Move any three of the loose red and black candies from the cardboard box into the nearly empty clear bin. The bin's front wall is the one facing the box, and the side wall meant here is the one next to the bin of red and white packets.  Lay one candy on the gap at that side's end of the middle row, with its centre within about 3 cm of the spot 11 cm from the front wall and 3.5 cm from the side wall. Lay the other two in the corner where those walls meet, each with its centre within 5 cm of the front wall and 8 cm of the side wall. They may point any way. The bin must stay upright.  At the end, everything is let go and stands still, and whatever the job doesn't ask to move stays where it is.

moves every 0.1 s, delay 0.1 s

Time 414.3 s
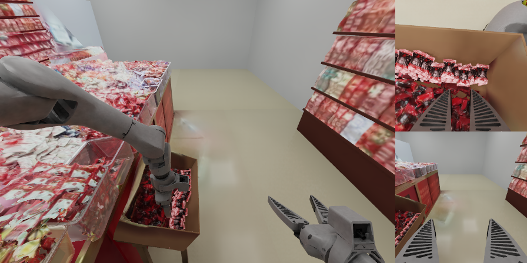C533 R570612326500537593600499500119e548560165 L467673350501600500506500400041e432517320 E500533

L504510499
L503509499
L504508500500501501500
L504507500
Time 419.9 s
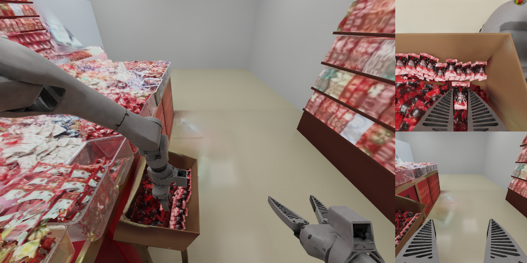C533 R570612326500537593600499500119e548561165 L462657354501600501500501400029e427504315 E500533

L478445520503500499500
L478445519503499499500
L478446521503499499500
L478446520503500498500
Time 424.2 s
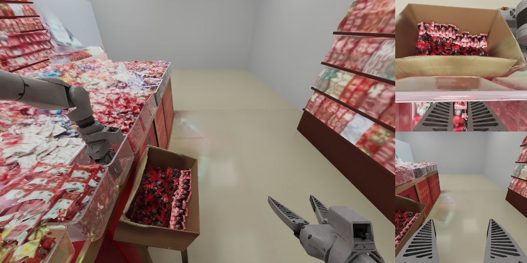C533 R570612326500537593600499500119e548561165 L413632369517598494501494400029e403501302 E500533

hold
hold
L500500500500500500514
L499500500500500500513
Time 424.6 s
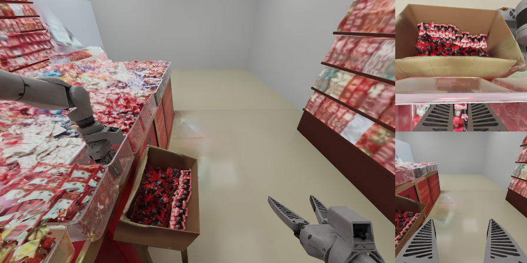C533 R570612326500537593600499500119e548561165 L413632369517598494501494400037e403501302 E500533

L499500500500500500509
hold
hold
hold
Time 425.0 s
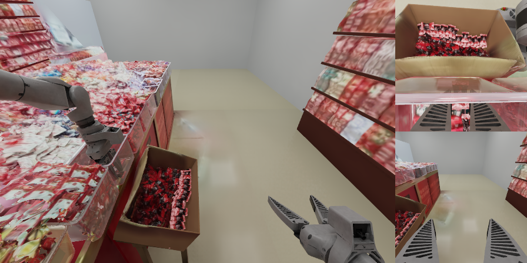C533 R570612326500537593600499500119e548561165 L413632369517598494501494400041e403500301 E500533

L498490501
L497479501
L496466504502500506500
L496459505504500512500
L500453508506501514500
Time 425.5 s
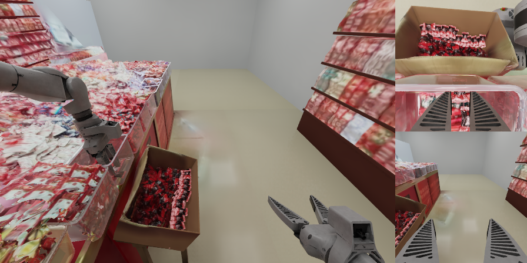C533 R570612326500537593600499500119e548561165 L412621369511599496502496400041e404494298 E500533

L501451508507501513500
L505449508508501508500
L509447508509501503500
L519453506507501501500
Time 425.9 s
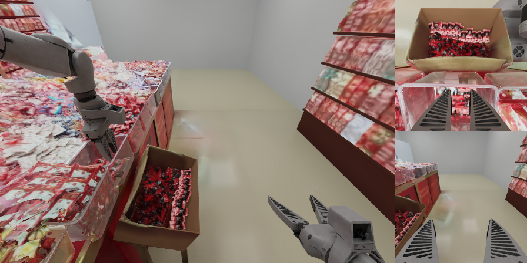C533 R570612326500537593600499500119e548561165 L415602372500600506501506400041e407481291 E500533

L528460504503500501500
L529471502
L522480501
L512491499
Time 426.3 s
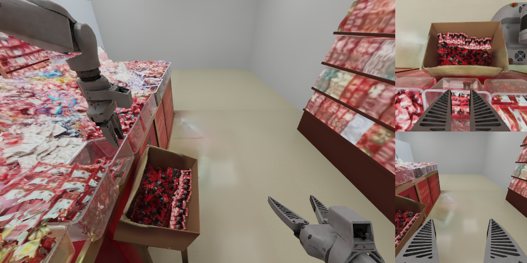C533 R570612326500537593600499500119e548561165 L425590373500600508502508400041e409474287 E500533

L504497499
hold
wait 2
L501504501e501501503
L505515506e506505511
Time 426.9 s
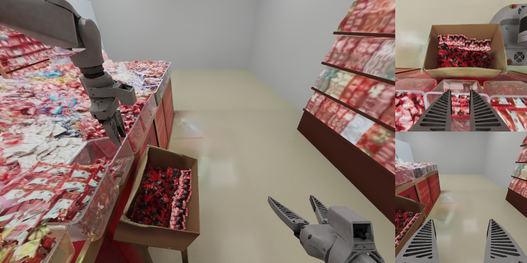C533 R570612326500537593600499500119e548561165 L426590373499600508501508400041e411474289 E500533

L510531513500500502500e512512523
L515549516499501503500e519520534
L522566515498501503500e525529542
L529580511497502503500e529539547
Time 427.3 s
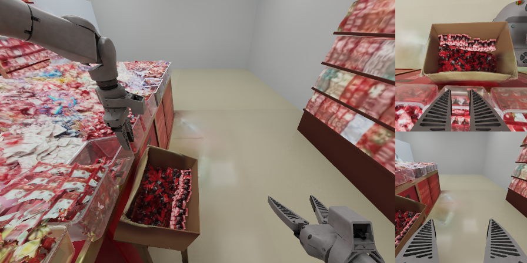C533 R570612326500537593600499500119e548561165 L433605380497600509501509400041e418481299 E500533

L537593504496502503500e532549547
L543602494496503502500e535557545
L549607483495503500500e536562539
L554605473495503499500e535565531
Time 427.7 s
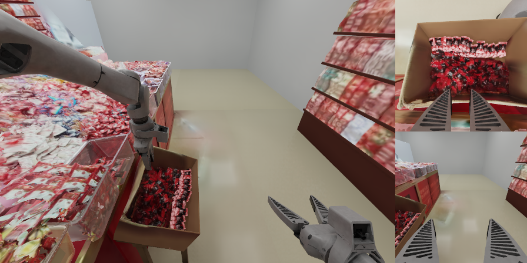C533 R570612326500537593600499500119e548561165 L450641381496600506497506400041e430500314 E500533

L555599464495503499500e533565523
L551589456495503498500e529560515
L544574456496502498500e524552508
L535555464497501498500e519540504
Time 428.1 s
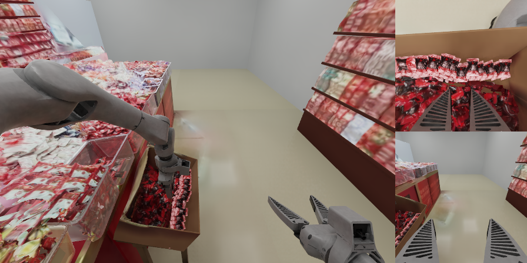C533 R570612326500537593600499500119e548561165 L471675367499600502494502400041e441521321 E500533

L522533475e512525501
L509515489e505512500
L502505497
hold
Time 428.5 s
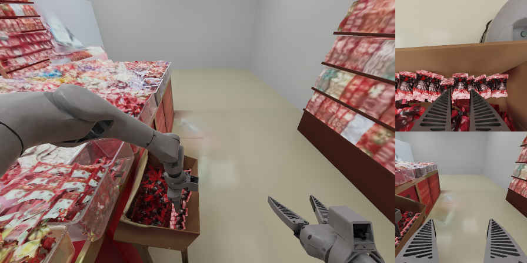C533 R570612326500537593600499500119e548561165 L476683361500600500494500400041e445529322 E500533

hold
hold
L502506501
L504511501499501500500
L504509500
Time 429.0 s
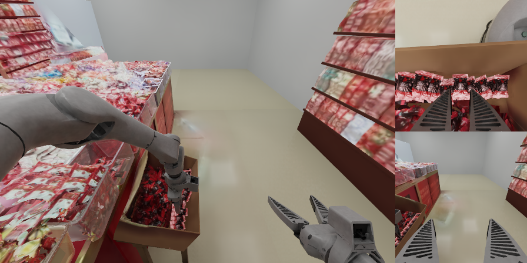C533 R570612326500537593600499500119e548561165 L477685361500600499494499400041e446530322 E500533

L504510499
L504513499
L503510499
L502510499
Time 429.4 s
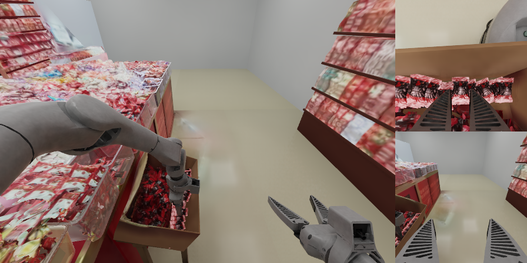C533 R570612326500537593600499500119e548561165 L478689361500600499494499400041e448534322 E500533

L501513500
L501512499
L501508498
L501504498500501500495
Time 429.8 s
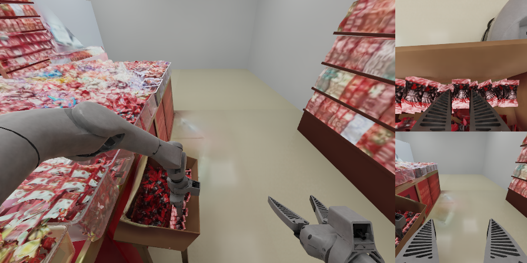C533 R570612326500537593600499500119e548561165 L478692361500600499494499400041e449537321 E500533

L501503498500501500495
L501503498500501500494
L500503498500501500494
L500502499500500500494
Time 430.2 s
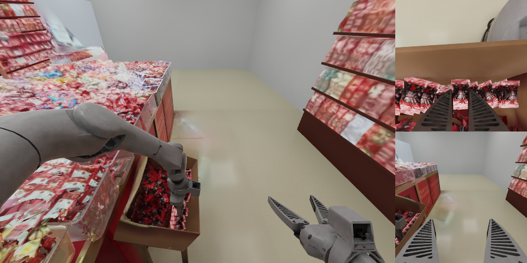C533 R575612326499537593600499502119e555561165 L483693360500600499495499400032e455537320 E500533

L500501499500500500494
L500501499500500500494
L500501499500500500494
L499501499499500500495
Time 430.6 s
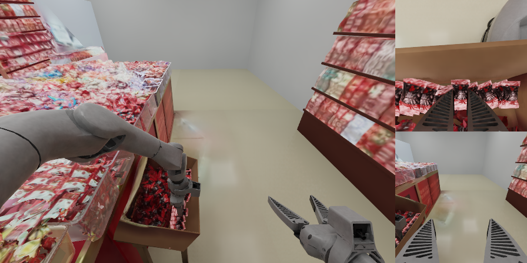C533 R575612326499537593600499502119e555561165 L483693360500600499495499400029e455537320 E500533

L499501499499500500507
L498488500
L497476500
L493458503
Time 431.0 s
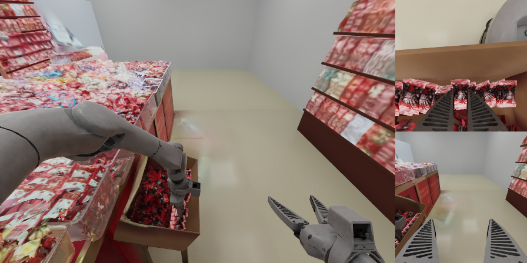C534 R575612326499537593600499502119e555560165 L483687359500600498494498400029e452531320 E500533

L489448505501499500500
L482443509502498499500
L477443511503498499500
L474444512503498499500
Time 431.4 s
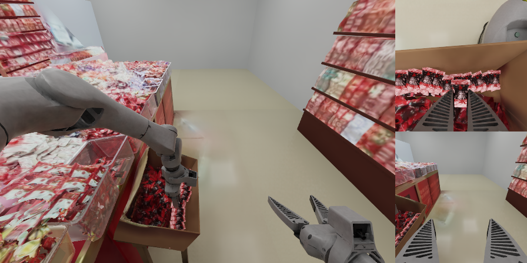C534 R575612326499537593600499502119e555560165 L476667361500600501494501400029e443515318 E500533

L474445511502498499500
L472446512502497499500
L473445514503498499500
L473445514503499499500
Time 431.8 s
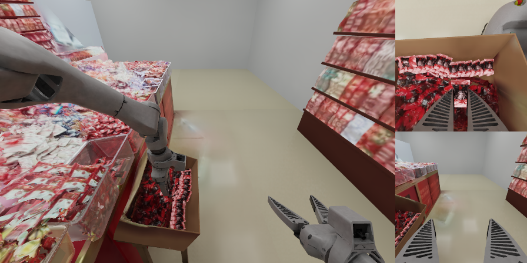C534 R575612326499537593600499502119e555560165 L466649363501600502497502400029e433502313 E500533

L474444514503499498500
L474445514503499498500
L475445513503498498500
L475445513503498499500
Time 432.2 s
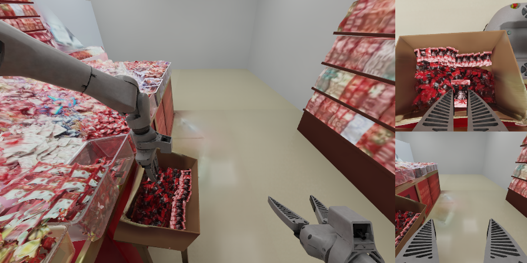C533 R570612326500537593600499500119e548561165 L451630367503600504497504400029e419489306 E500533

L474445513503499499500
L474445513503499499500
L474444513504499498500
L470446512504499498500
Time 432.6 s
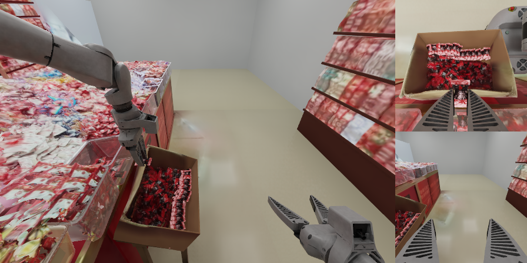C533 R570612326500537593600499500119e548561165 L441610371504600507498507400029e413481296 E500533

L467448509503498498500
L463453505503498499500
L459457503504499499500
L457460500504499498500
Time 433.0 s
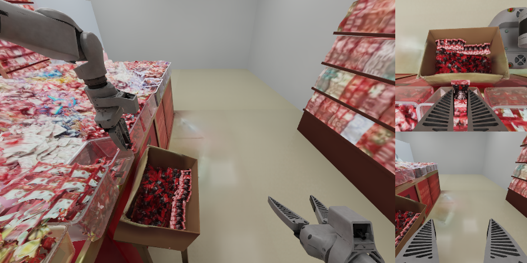C533 R570612326500537593600499500119e548561165 L426593372504599509499510400029e406476286 E500533

L457461499503499498500
L465468499503499498500
L472475500503499499500
L485485500
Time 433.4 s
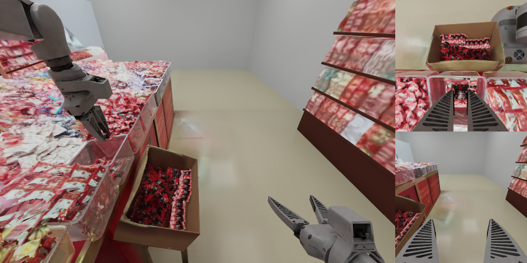C533 R570612326500537593600499500119e548561165 L411581371506599513501513401029e400475277 E500533

L495493502
L498498501
L498498501
L499498500
L499499500
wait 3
L499505500499500500500e502501505
L499519500496499499500e505505516
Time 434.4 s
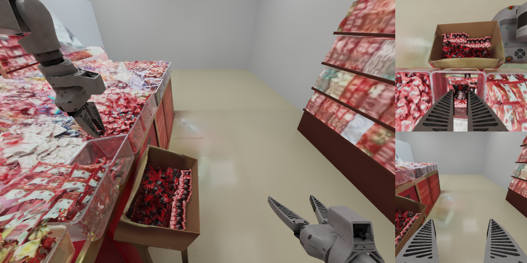C533 R570612326500537593600499500119e548561165 L410580371506599513501513401029e400476278 E500533

L500539500492499499500e510512530
L501556498489499498500e513520542
L503569494487500498500e516528548
L505576491487500498500e518535549
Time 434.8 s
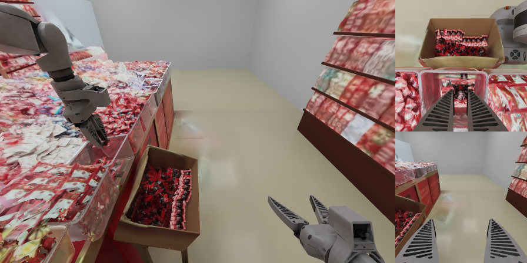C534 R575612326499537593600499502119e555560165 L414598369508600501504501400029e409483287 E500533

L508577488487500498500e518540546
L509570486489500498500e516540539
L510558486491501498500e513535529
L508537490494501499500e509524518
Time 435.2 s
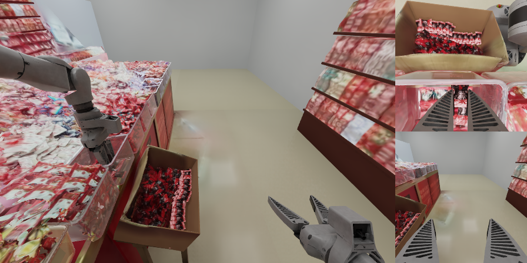C534 R575612326499537593600499502119e555560165 L416626364510598486503485401029e415495302 E500533

L506517495e505511509
L504505498
L503501500
L503501501
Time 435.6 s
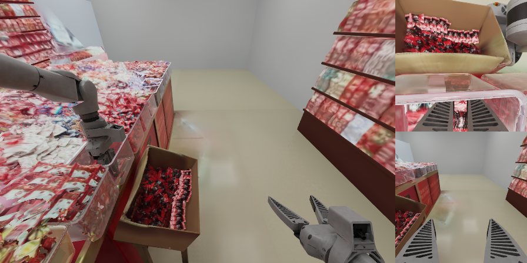C534 R575612326499537593600499502119e555560165 L417628363510598484503484401029e417499305 E500533

L503501501
L502501500
hold
hold
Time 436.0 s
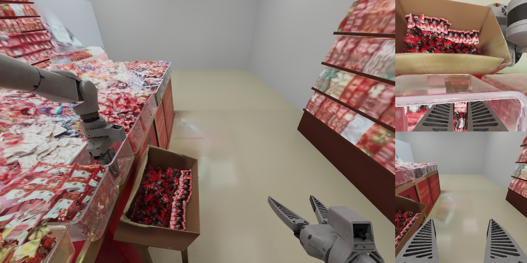C534 R575612326499537593600499502119e555560165 L417629363510598484503484401029e417499305 E500533

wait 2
L500500502500500500514
L500500504500500500513
L498487506500500500509
L497475506
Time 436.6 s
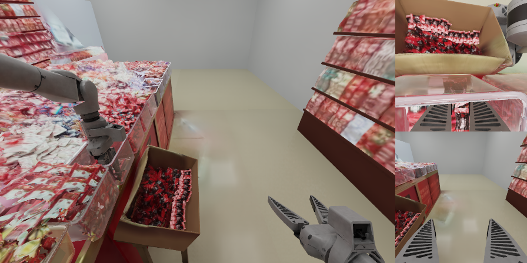C534 R575612326499537593600499502119e555560165 L417627364510598484503483401040e416497303 E500533

L490459512507500502500
L484450517514500503500
L479442515514500503508
L479438511511500502508
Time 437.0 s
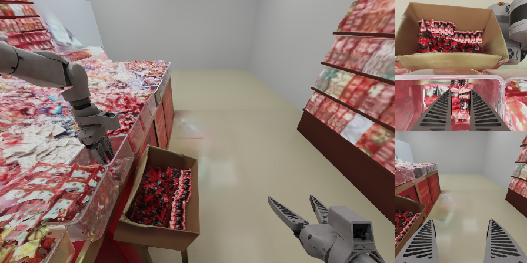C533 R570612326500537593600499500119e548561165 L407611370508600496501496400043e407488297 E500533

L479439507508499501513
L479440505507499500510
L482451505505500501510
L485461504504500501506
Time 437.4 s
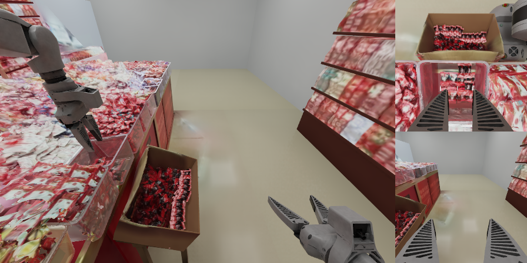C533 R570612326500537593600499500119e548561165 L400589372508600504502504400057e403480287 E500533

L490480502e493499490
L494493501e493502494
L497501499
L497501499
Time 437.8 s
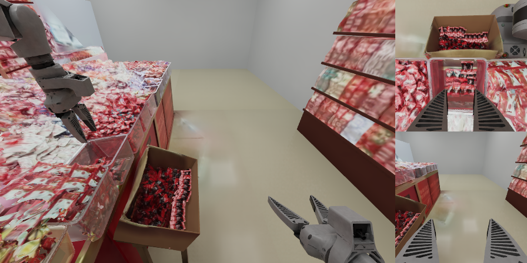C533 R570612326500537593600499500119e548561165 L399584372508599507502506400059e401479284 E500533

L497500500
L497500500
L498500500
hold
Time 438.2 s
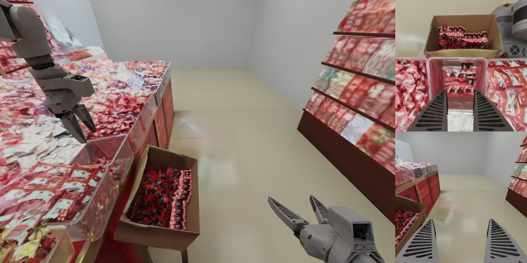C533 R570612326500537593600499500119e548561165 L398584372507600506502506400059e401479284 E500533

hold
hold
hold
hold
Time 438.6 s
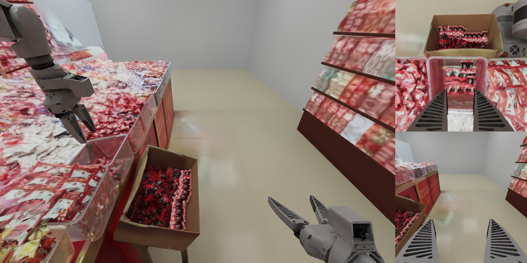C533 R570612326500537593600499500119e548561165 L398584372507600506502506400059e401479284 E500533

hold
hold
hold
hold
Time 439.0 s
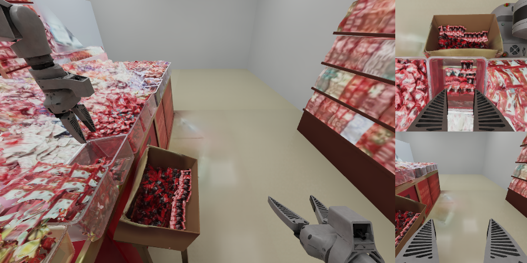C533 R570612326500537593600499500119e548561165 L398584372507600506502506400059e401479284 E500533

hold
hold
hold
hold
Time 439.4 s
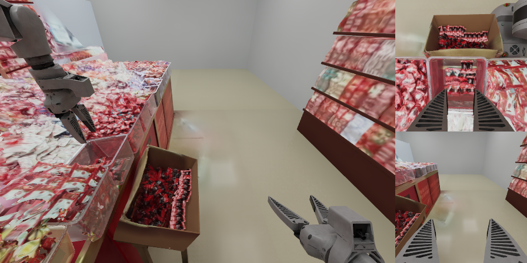C533 R570612326500537593600499500119e548561165 L398584372507600506502506400059e401479284 E500533

done
